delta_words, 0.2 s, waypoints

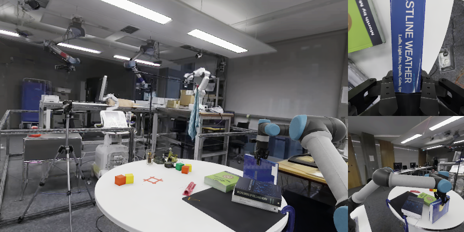R 633 366 1383, 0 100 -1, 90 0 44, 34. Camera 530, 0 6 100, 100 -7 0

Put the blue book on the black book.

R up 16 away 2 tipaway 1 close 34
